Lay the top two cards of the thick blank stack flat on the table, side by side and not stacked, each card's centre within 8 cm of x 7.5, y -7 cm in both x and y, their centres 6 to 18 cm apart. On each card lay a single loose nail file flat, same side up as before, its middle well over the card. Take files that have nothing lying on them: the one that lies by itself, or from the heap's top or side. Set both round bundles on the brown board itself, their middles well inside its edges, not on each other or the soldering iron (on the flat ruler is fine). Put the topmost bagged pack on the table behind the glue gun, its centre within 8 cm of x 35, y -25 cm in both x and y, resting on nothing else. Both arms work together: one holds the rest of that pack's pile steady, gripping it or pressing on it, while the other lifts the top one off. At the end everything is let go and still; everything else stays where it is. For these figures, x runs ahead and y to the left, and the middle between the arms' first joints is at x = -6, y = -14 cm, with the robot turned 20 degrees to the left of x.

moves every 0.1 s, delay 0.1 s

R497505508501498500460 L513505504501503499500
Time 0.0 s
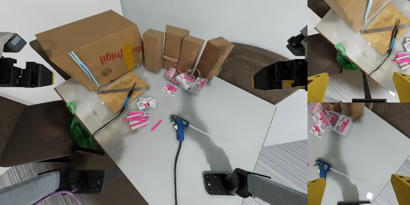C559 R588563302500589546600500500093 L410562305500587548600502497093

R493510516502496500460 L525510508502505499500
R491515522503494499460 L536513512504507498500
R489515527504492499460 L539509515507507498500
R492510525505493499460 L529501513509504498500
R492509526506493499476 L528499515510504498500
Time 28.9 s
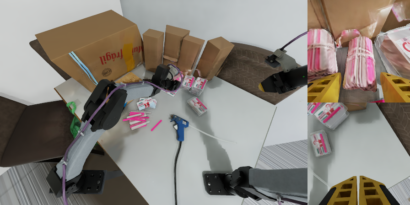C559 R606585316487592537595500533000 L535632367566549557569490429055

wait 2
L500497501
L500497501
L500497501
L500497501
L500497501
L500497501
L500497501
L500497501
L501497501
L501497500
L501497501
L501497500
L501497501
L501497501501500499480
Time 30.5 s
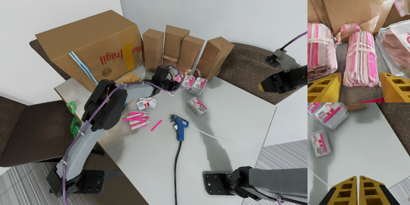C559 R606585316487592537595500533000 L534633366565551556569490429055

L501497501501500499480
L501498500501500499490
L501498501501500499490
L501497501501500499490
L501498500
L501498500
L501498500
L501498500
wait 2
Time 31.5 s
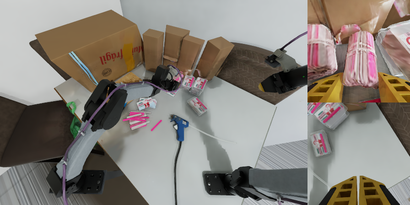C559 R606585316487592537595500533000 L534633366565551556569490429046

hold
hold
hold
hold
L499502499
hold
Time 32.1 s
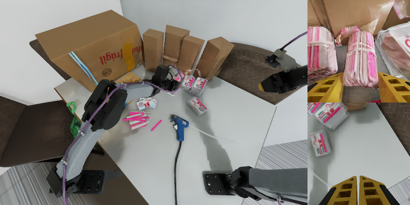C559 R606585316487592537595500533000 L534633367566550557569490429046

hold
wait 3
L499494499
L498489498
L496481496
L493473493
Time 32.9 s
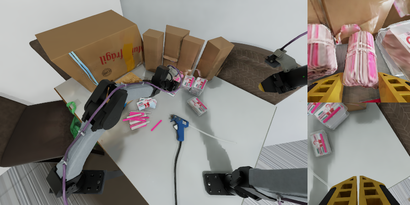C559 R606585316487592537595500533000 L534633366566550557569490429046

L490464490
L488454490
L484448488
L479446487
L469454488
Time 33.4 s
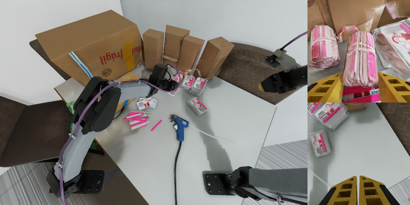C559 R606585316487592537595500533000 L530627362565552556569490429046

L461462492501499499490
L468471496
L466475501503499499490
L465478501504500499490
L463478499505501498490
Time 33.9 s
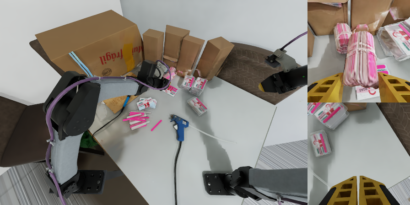C559 R606585316487592537595500533000 L516622359563554556572488431046

L460474502506500498490
L460471504507500497490
L463470504508501497490
L463471502508501497490
L462474502507501498490
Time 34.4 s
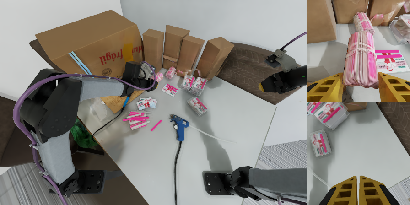C559 R606585316487592537595500533000 L498623359561555557574487434046

L464476501506502498490
L463476502506502498490
L462477501506502498490
L464478499506502499490
L463479499506502499490
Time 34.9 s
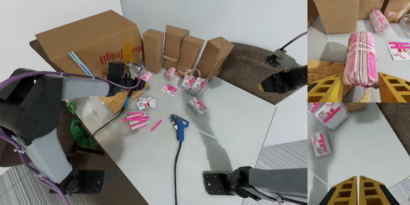C559 R606585316487592537595500533000 L481622359560554559576486436046

L462480499506502499490
L464480499506502499490
L462481499506502499490
L463481499506503499490
L465482498506503500490
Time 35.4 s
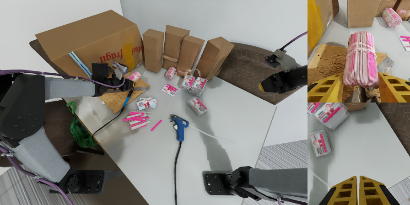C559 R606585316487592537595500533000 L465622360558553562578486438046

L465488498505503500490
L468494496504504500490
L473498496504504500490
L484504496503505500490
L495510496503505500490
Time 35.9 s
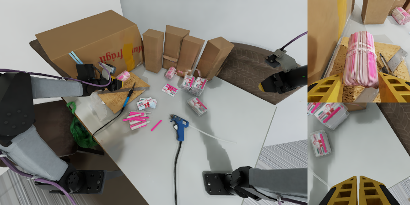C559 R606585316487592537595500533000 L449622360558551564578488439046

L495514498502504500490
L494515499
L495518498
L495518497
L495519497
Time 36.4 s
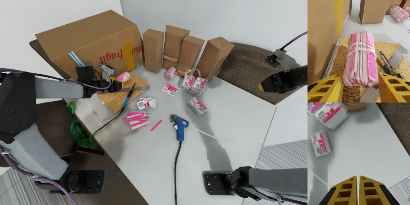C559 R606585316487592537595500533000 L449624360560548564576491436046

L496516497
L496515497
L497516497
L497518497
L497518497
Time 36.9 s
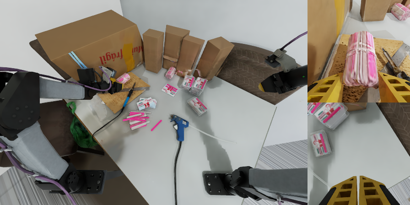C559 R606585316487592537595500533000 L448627360559548564577491436046

L498514497
L498510497
L498508497
L498508497
L498508497
L498508497
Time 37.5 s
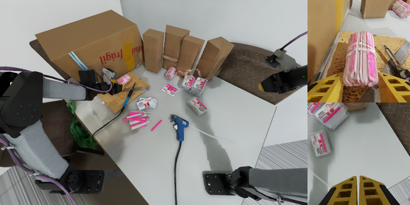C559 R606585316487592537595500533000 L448629360560548564576491436046

L498507497
L497506498
L497504499
L497503499
L498502499
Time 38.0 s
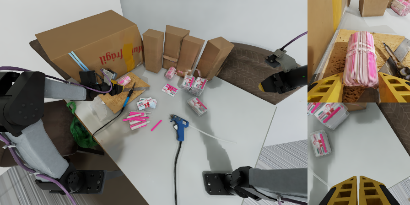C559 R606585316487592537595500533000 L448631359561549563575490435046

L498501499
L498501499
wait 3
L499501500499499499518
L499501499499499499518
L500501500499499500513
L500501500
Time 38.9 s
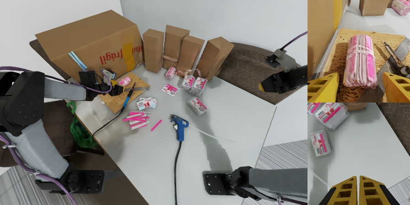C559 R606585316487592537595500533000 L448631359561549563575490435062

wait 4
L496493496
L492485491
L489473488
L487458489
L504445498505500500500
L521438505508500501500
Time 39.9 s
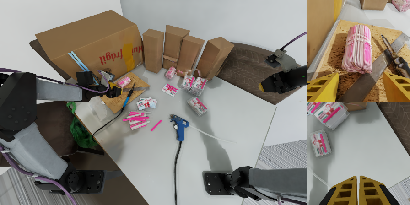C559 R606585316487592537595500533000 L445630354559554560577485438062

L538448511510499501500
L550463513508498501500
L557476513507498501500
L540478514508498501500
L536478518509496500500
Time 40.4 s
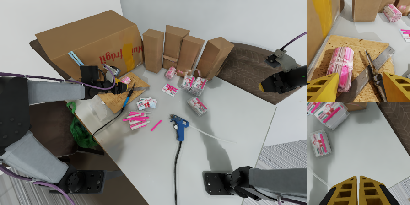C559 R606585316487592537595500533000 L457621354558554561577487438062

L539480521510495500500
L548482522510495501500
L543483517509498500500
L543483517509497500500
L542483519510496500500
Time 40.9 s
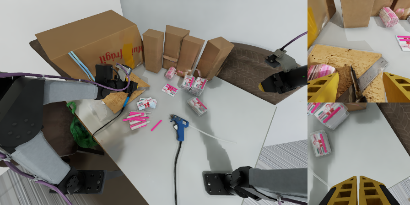C559 R606585316487592537595500533000 L470621357555554564579490440062

L549483522510495500500
L543482516510497499500
L544482515509497499500
L544482516510495499500
L551482520510495499500
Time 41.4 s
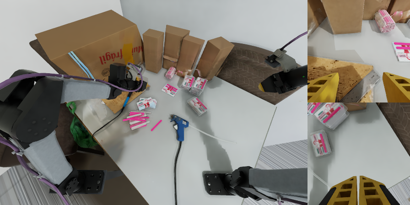C559 R606585316487592537595500533000 L482622359553554566581492441062

L543484513509496498500
L545484511508497498500
L545485513508496498500
L552484517508495498500
L542486510507496499500
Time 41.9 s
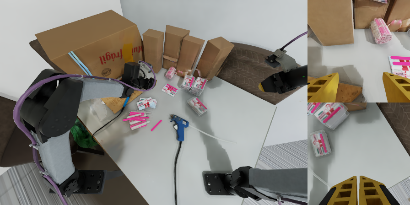C559 R606585316487592537595500533000 L496622365549551571583496445062

L544490506505497500500
L544493507504496500500
L548494510505496500500
L541495505504496500500
L535500504503498500500
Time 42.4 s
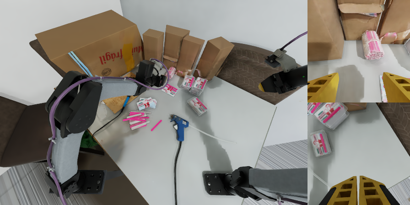C559 R606585316487592537595500533000 L510621369547548574585499447062

L528500508503498500500
L525500511503498499500
L523500509503498499500
L522499506503499499500
L521496505503499499500
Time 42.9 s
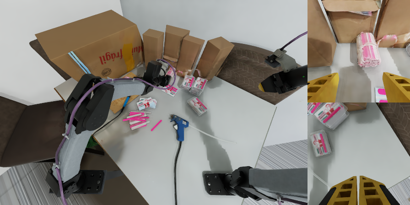C559 R606585316487592537595500533000 L516625373545548575586499449062

L521495503503499499500
L522495503503499499500
L522496502503500499500
L522496501503500499500
L521496498503500499500
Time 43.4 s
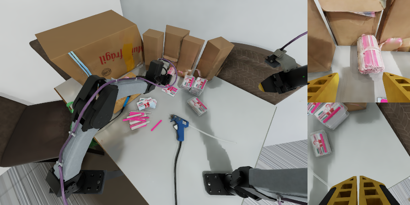C559 R606585316487592537595500533000 L518626376544549575586499450062

L520494496503500499500
L519492495504501499500
L519491495504501499500
L519491496504501499500
L519491496504501499500
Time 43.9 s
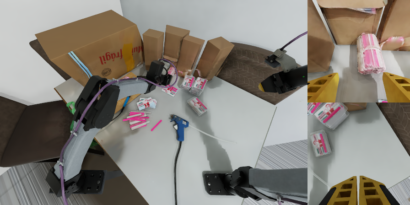C559 R606585316487592537595500533000 L519627376544549575587500450062

L516492496504501499500
L510495497
L503496501
L498496504
L498496504
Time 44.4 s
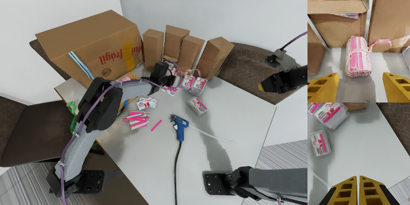C559 R606585316487592537595500533000 L524626374545548575586501448062

L499495503
L500496502
L500497502
hold
hold
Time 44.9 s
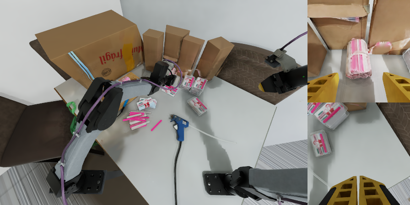C559 R606585316487592537595500533000 L524625375545546576586501449062

hold
L501505506499497500500
L503510510499495500500
L502512509498495501500
L500517506496496502500
L500518503495497502500
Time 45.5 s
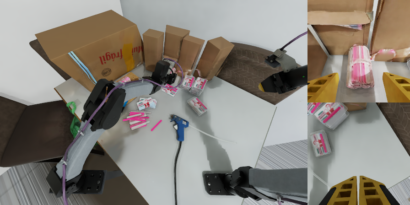C559 R606585316487592537595500533000 L526625379544543579587501451062

L501517503496498502500
L500517501495498502500
L500517501495499503500
L500517501495499503500
L501516502495499502500
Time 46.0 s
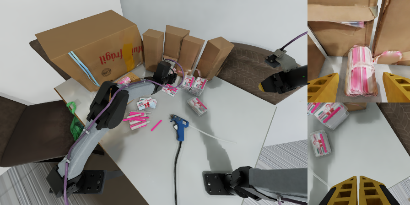C559 R606585316487592537595500533000 L527628381543542580588501453062

L499516501495499503500
L498515499495499503500
L496514497494499503500
L496513496495499503500
L496512496495499502500
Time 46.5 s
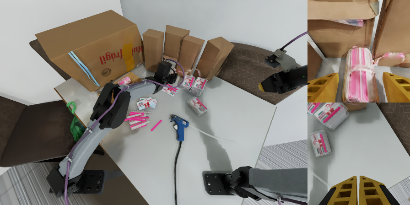C559 R606585316487592537595500533000 L528629383542543580588501453062

L496511496495499502500
L497511497496499502500
L497508497497499502500
L498505498
L499503499
